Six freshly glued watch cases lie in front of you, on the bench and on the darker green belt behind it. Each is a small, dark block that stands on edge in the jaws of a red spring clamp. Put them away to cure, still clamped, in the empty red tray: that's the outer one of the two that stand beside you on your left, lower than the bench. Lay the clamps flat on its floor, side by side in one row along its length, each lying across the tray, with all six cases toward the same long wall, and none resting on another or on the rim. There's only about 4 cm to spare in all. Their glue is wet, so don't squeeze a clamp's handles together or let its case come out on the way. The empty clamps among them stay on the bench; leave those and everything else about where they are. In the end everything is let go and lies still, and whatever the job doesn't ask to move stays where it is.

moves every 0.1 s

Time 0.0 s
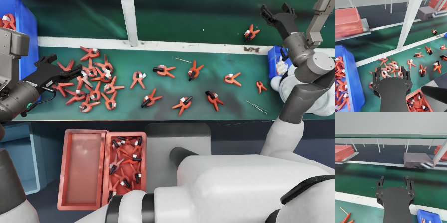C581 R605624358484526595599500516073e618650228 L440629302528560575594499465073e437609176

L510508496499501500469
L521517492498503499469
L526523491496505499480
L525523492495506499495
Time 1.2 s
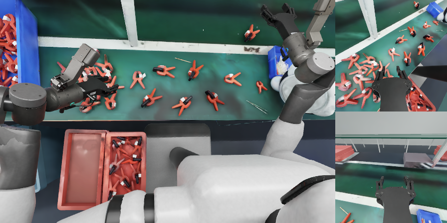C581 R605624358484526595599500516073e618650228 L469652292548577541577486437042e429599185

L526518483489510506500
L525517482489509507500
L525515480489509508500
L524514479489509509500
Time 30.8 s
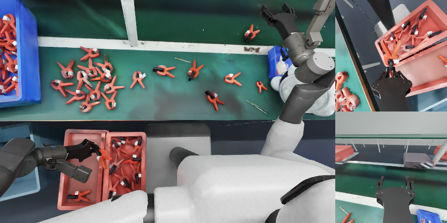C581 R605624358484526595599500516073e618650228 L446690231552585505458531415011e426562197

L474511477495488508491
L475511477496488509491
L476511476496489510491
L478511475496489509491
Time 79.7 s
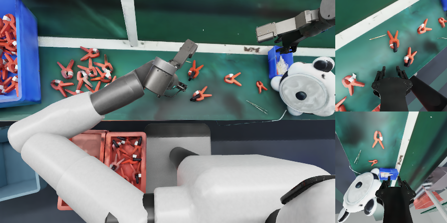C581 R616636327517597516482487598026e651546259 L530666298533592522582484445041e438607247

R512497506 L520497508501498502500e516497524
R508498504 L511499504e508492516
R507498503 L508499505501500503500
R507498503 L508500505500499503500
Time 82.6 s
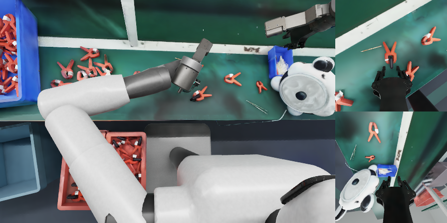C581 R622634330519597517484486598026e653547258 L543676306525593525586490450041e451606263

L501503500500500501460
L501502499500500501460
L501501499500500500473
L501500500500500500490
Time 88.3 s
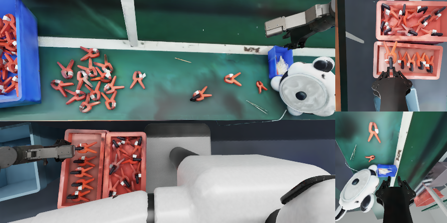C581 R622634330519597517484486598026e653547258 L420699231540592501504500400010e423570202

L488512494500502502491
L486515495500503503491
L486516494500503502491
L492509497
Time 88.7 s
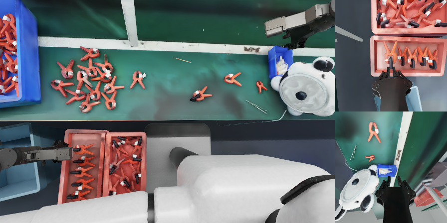C581 R622634330519597517484486598026e653547258 L415704229537593500500500400010e422575205

L494509497499501501491
L495510498500501502491
L495510498
L495507497
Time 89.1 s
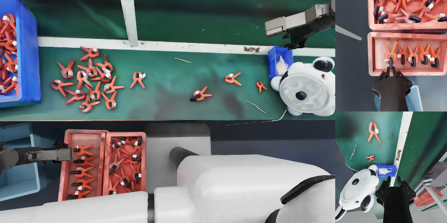C581 R622634330519597517484486598026e653547258 L413708229536593500500500400010e422577206

L496506498500502501491
L497506498
L498505499
L497505498
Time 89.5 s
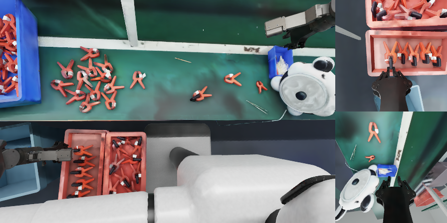C581 R622634330519597517484486598026e653547258 L412710228535594500498501400010e422579208

L497505498
L498504499
L499502499
hold
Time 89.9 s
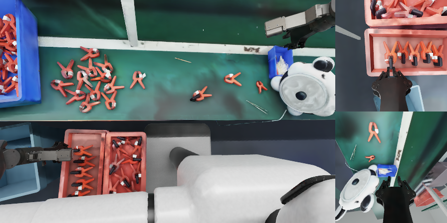C581 R622634330519597517484486598026e653547258 L411711228535594500498500400010e422581209

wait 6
L500506500500502501491
L500512499
L501512498
L500510497
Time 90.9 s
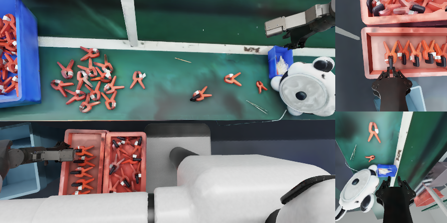C581 R622634330519597517484486598026e653547258 L411715228534594499496501400010e422583210

L500508499
L500507499
L499506499
L499506499
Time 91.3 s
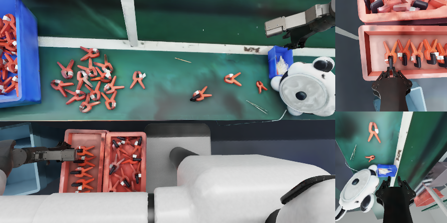C581 R622634330519597517484486598026e653547258 L411718227534594499496500400010e422586212

L500504500
L500504500
L500504500
L500502500
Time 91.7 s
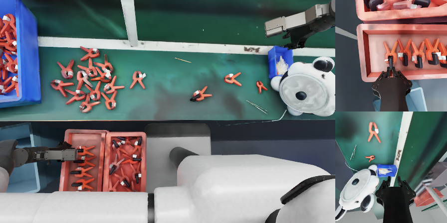C581 R622634330519597517484486598026e653547258 L411719228534594499496500400010e422587212

hold
L500500500500501500517
L500500500500501500517
L500500500500500500513
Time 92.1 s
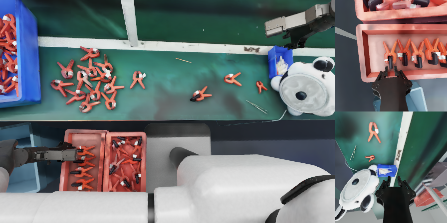C581 R622634330519597517484486598026e653547258 L411719227534594499495500400023e422587212

hold
hold
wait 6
L500488500
L500475500
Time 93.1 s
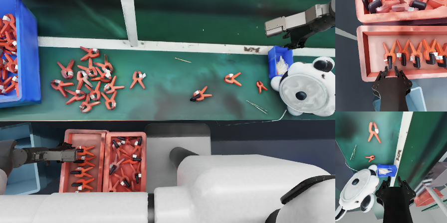C581 R622634330519597517484486598026e653547258 L411716227534594498495499400025e422584211

L500465504
L502460507502499499500
L505453513503498498516
L508448517503498497516
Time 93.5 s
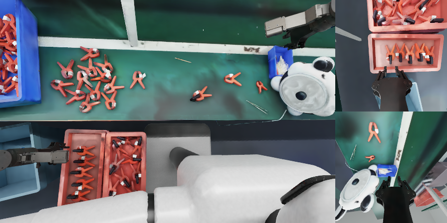C581 R622634330519597517484486598026e653547258 L412699229536593499497500400035e423571202

L515447522503498496509
L518449524503498496500e509467488
L520457524502497496500e508473494
L521465518500498496500
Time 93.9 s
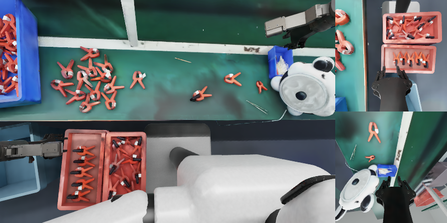C581 R622634330519597517484486598026e653547258 L420680238542591503502503400040e426560197

L522473517500498495500
L522477517500497495500
L524480517499497496500
L525481517499497496500
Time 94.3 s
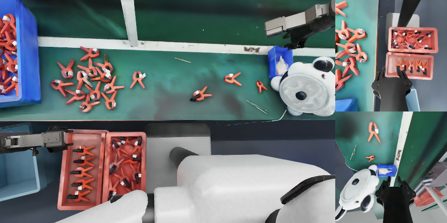C581 R622634330519597517484486598026e653547258 L428671244547588505506502400040e428556195

L527484517499497495500
L528486516498497495500
L530488516498498496500
L530489516498498496500
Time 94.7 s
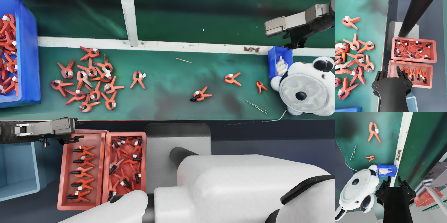C581 R622634330519597517484486598026e653547258 L441665251553585505512498401040e429555195

L532491515498497495500
L532493514498497495500
L533495513497497495500
L534496514497497496500
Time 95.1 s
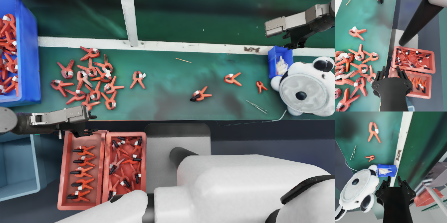C581 R622634330519597517484486598026e653547258 L454663257558581505517493402040e428556196

L535497513497498496500
L535497513497498496500
L534498513497497496500
L535499513498497496500
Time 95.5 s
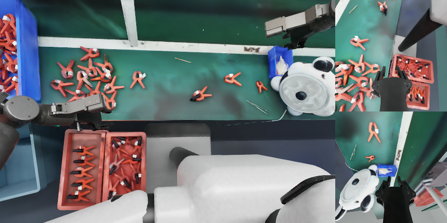C581 R622634330519597517484486598026e653547258 L467662262562579504522488403040e426559198

L535499512498498496500
L535499511498498497500
L535500511498498497500
L536500511498498497500
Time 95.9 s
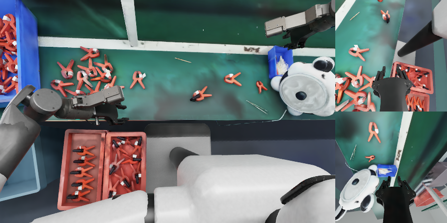C581 R622634330519597517484486598026e653547258 L481663267565576503525483405040e424565201

L535500511498498498500
L536500510498498498500
L536500510498498498500
L536500510498498498500
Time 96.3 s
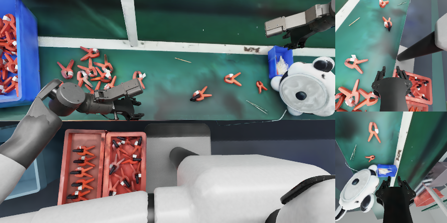C581 R622634330519597517484486598026e653547258 L493664270566575503528479406040e423572205

L536500510499498499500
L536500509499498500500
L537499508499498500500
L537498509
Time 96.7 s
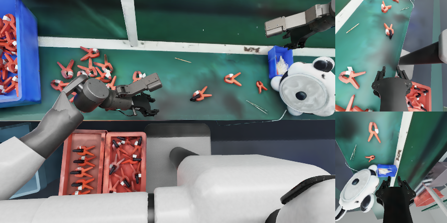C581 R622634330519597517484486598026e653547258 L509665275565576504533477408040e422583212

L536498508500499501500
L536498508500498502500
L537497508501498502500
L536497508502498503500e512542519
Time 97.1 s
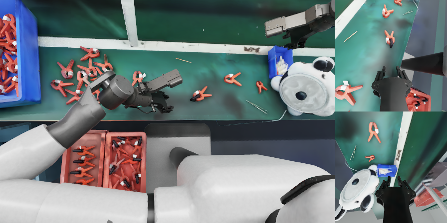C581 R622634330519597517484486598026e653547258 L520665278562579506537478410040e424593220

L523497504e509530510
L521497502501500501500
L520500504502499504500
L524496504502500503500
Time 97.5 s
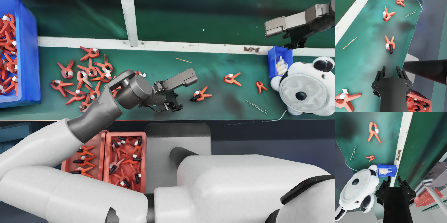C581 R622634330519597517484486598026e653547258 L529665280557582509539482410040e428606226

L515497501
L512498502502500502500
L510500502502499504500
L513499500502500502500e506503515
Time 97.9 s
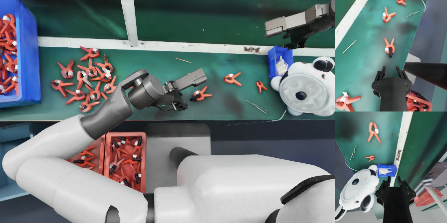C581 R622634330519597517484486598026e653547258 L535665281553584511541486410040e433612231

L510499501502500502500e503497514
L506500502502500503500
L507499501
L507499500501500501500
